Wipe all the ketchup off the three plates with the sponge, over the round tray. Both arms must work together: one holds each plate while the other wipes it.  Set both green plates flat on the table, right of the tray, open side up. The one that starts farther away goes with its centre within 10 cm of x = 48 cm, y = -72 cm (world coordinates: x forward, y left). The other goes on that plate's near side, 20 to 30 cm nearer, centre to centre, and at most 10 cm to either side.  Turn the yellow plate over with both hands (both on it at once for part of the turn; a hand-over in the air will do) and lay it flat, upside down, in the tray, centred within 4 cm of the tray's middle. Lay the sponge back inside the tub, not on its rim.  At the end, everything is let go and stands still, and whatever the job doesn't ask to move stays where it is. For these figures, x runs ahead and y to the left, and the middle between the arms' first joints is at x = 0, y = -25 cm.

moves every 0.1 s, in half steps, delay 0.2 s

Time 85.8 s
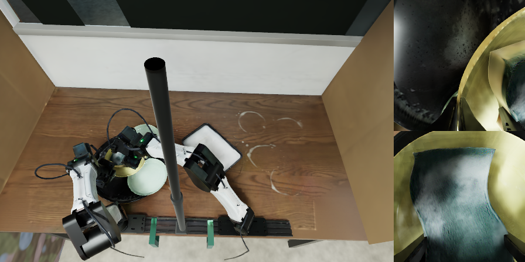C556 R429725360449585510522502598059 L417726342515594529538467586003

R504502498
R504502500
R504502500
R503502499
R503502499
R503502499
R504502500
R503502499
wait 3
R499498493498500496490
R497496485497502494490
R504494484
R508494482
R513494501
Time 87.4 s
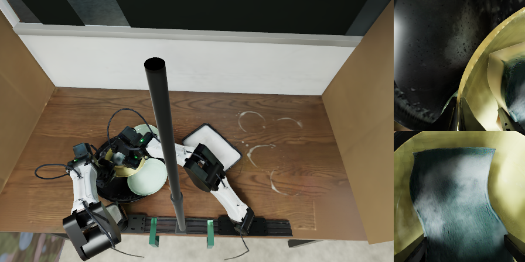C556 R430725359450586510523502597059 L417726341515594529538467586003

R518496522
R506498542
R501496556
R484498553
R465502537502496504490
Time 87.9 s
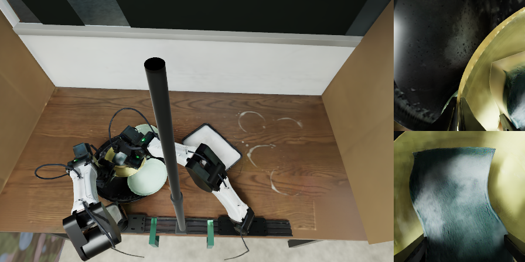C556 R433725360452587509524503597059 L417726342514594530539467586003

R457506503502496504490
R456504477501496505490
R468502459501498505490 L505500499
R475502442501496505490 L504500500
R495502449 L504500500
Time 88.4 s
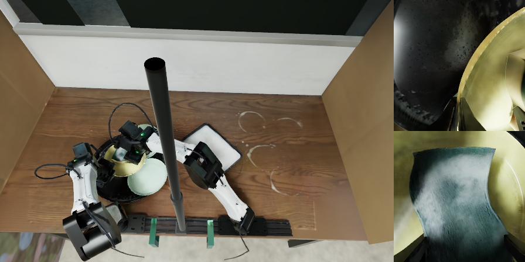C556 R431725364453588510524502597059 L416726342513595530539468586003

R509496459 L506498506
R515496490496494502490 L503498506
R514498515496494502490 L501498505
R503498536496494502490
R495498550498494503490
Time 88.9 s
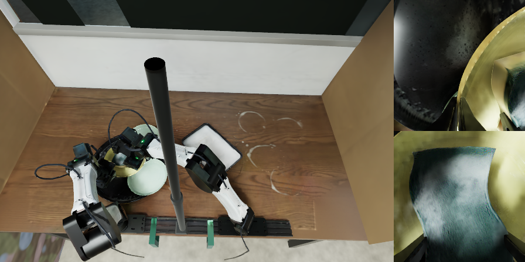C556 R432725359452587512525500597059 L417726341514595529538468587003

R483464534
R474436513 L498502496
R469402494503496506490 L498502496
R462376490506496513490 L498502496
R456392496508496518490 L499504495
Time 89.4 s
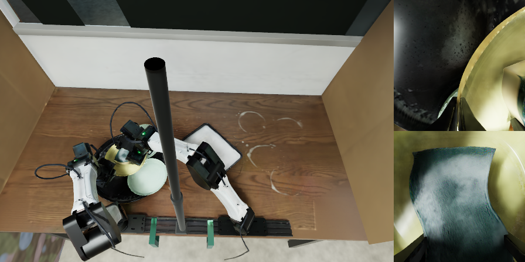C556 R436722362458590508525503597059 L417725342515594531538466586003

R454424499507496520490 L497504494
R465454501504496516490 L497504494
R469462501503498515490 L499504495
R467462502503498515490 L499504495
R468462503503498515490 L499504495
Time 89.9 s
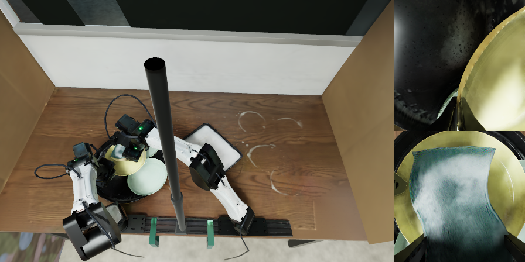C556 R435712362458590509524502597059 L417725343515594531539465585003

R471466502502498513490 L499504495
R479478497500498509490 L500504496
R486490497499498506490 L500504496
R493498496 L500502496
R497500498 L502502497
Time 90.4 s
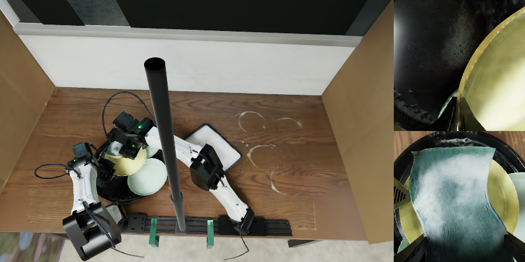C556 R432708362453588511524501597059 L417725342515594531539466586003

hold
hold
hold
hold
R528504507502506501490 L486492492498492499498
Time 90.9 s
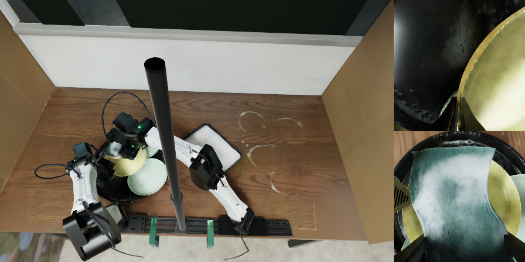C556 R431708362452587510523502597059 L417725342515594530539466586003

R555510513502512501490 L471484486498482499498
R616524518499524497490 L439460477502462501498
R659508533502534501490 L414440474505450503498
R683492547505542503490 L418440478508454507498
R686492549505544503490 L436450487508466507498
R689514541503544499490 L465466496507482504498
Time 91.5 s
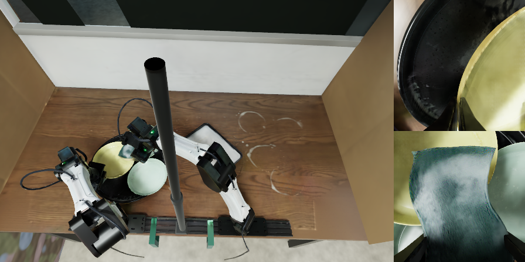C556 R445715364452587514533503594059 L408721336510595529517469594003

R685530534502542497490 L483480502505492503498
R685530532502542497490 L494488503
R682524532504540498490 L495490504
R680522531505540499490 L495490504
R679526529505538499490 L494490506
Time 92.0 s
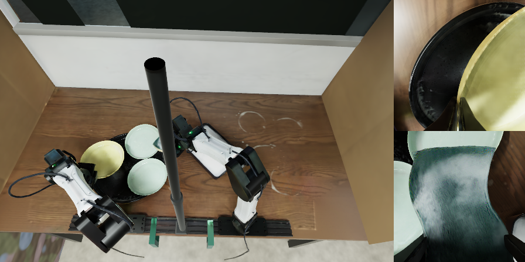C556 R481719374456586528559504581059 L402717334505595531508468595003

R674532521504536498490 L495490504
R669536518503532499490 L497492505
R631550508501522498490 L500494504
R598564498501514498490 L501496503
R554580487
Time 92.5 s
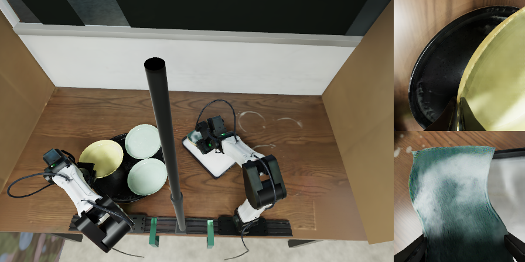C556 R516725384466584542581502559059 L401716334503595532507468594003

R526600475495498497490
R516596468490496497490
R515578465489498496490
R516544472493498496490
R516526477495498497490
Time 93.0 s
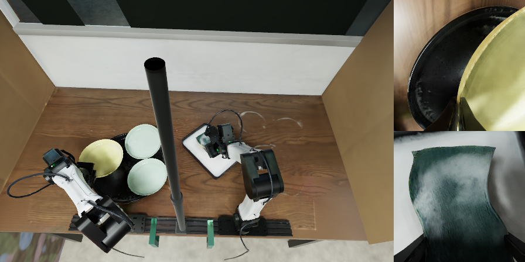C556 R523738386467582546583502556059 L402716335503594533507467594003

R516520477495498497490
R514520476495500497490
R514520476495500497490
R514520476493500496490
R513514482
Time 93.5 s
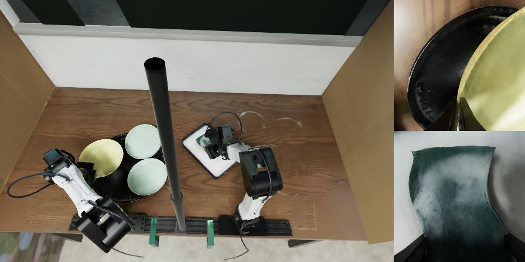C556 R524740385467583546583502556059 L402716335504594533507467594003

R508506491
R504504493
R503502495
hold
hold
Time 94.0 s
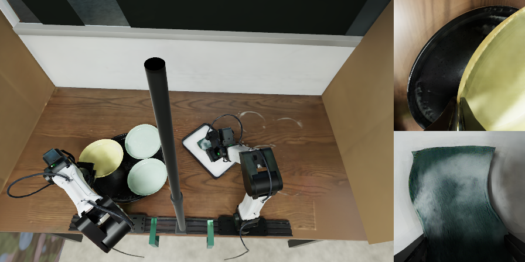C556 R525742383468584544583502556059 L402716335504594533507467594003

hold
R500498500500500500535
R500498500500500500535
R502498501502500501527
R501496503
R499496502
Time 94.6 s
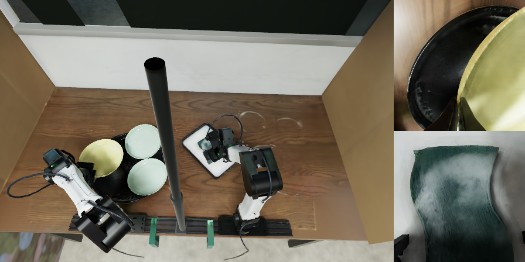C556 R525743382468585543583503556091 L402716335504594533507467594003

R497494505
R497494505
R495482509
R495472513
R495442513
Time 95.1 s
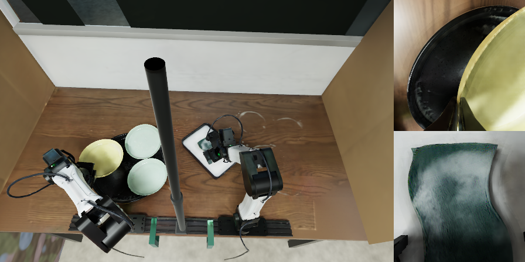C556 R526743382468585543583502556092 L402716335504594533507467594003

R493414521
R475394523506504501500
R462396515502508501500
R429422483484522500500
R404442459469534501500
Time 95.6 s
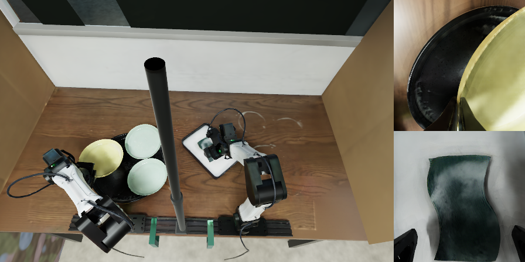C556 R525733380469587539583504556092 L402716335504594533507467594003

R385454444462546502460
R380458441461556501460
R376468439454562499469
R374478435451566497487
R375486436454566497494
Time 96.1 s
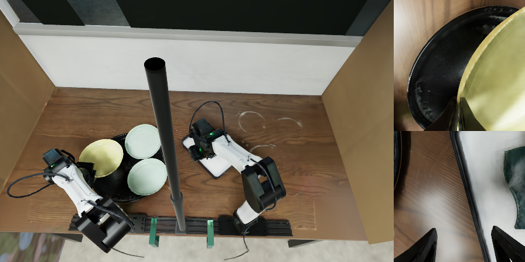C556 R504723364475595518589515543050 L402716335504594533507467594003

R377492437457562499500
R396512448463554500500
R412532457469544501500
R441542474478532499500
R460542486487520499500
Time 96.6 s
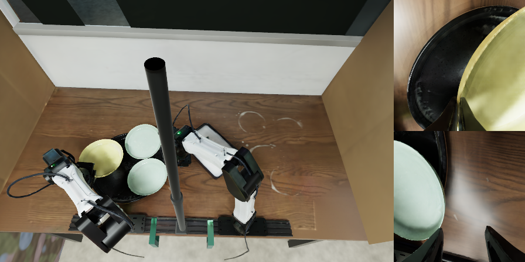C556 R482721350481598497598519509041 L402716335504594533507467594003

R471526498496512500500
R483518497497508498500
R489516496496506495500
R490516497496504495500
R492516498
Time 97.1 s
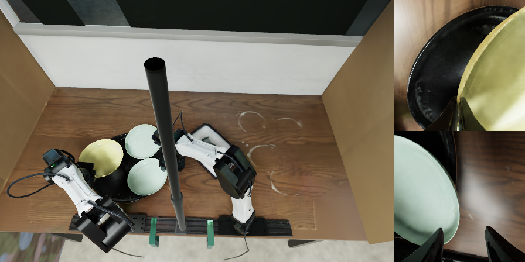C556 R477725347479598493598521498041 L402716335504594533507467594003

R490516497
R491510500
R492502502
R493496505
R495494504
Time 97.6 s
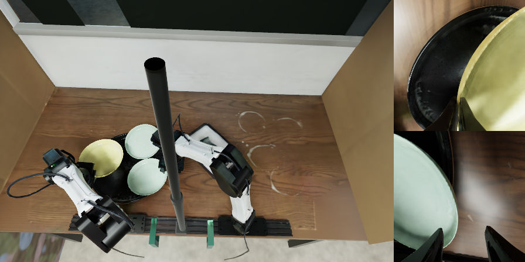C556 R476728346482598491598518496041 L402716335504594533507467594003

R498498503
hold
hold
hold
hold
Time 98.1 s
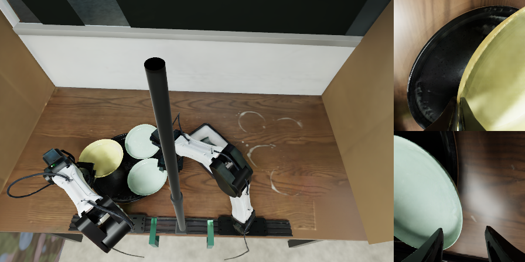C556 R475727347481598492598519496041 L402716335504594533507467594003

hold
R500514496502500501500
R499530493
R498548487499500502500
R507566479
R510562478494500494500
R512550479494500494500
R512532484496502495500
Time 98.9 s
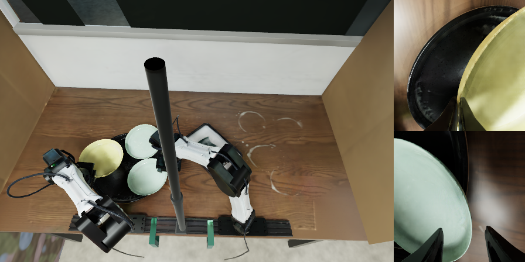C556 R472732348477597495597523497041 L402716335504594533507467594003

R514524487496502495500
R515522486496500495500
R515520486496500495500
R517520487496500495500
R517520487496500495500
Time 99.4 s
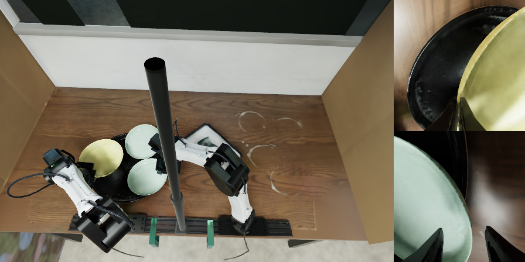C556 R472735347477597494597523497041 L402716335504594533507467594003

R513516489
R506508494
R502502497
hold
hold
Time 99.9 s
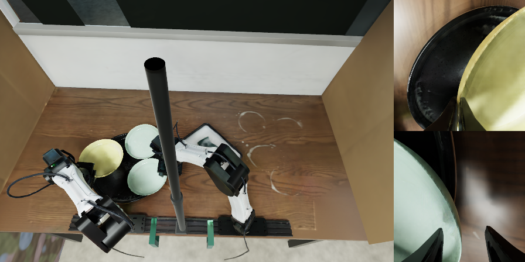C556 R474737345479598493598521497041 L402716335504594533507467594003

R500500500500500500460
R500500500500500500460
R500500500500500500484
R504502500
R504502500
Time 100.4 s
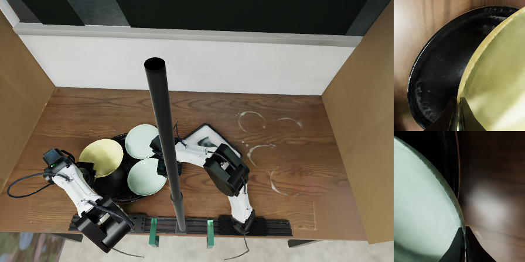C556 R473737345478597492597522496004 L402716335504594533507467594003

hold
R501488503
R497476505
R491444508
R485416514
R486400520509506508498
R492394523514512512498
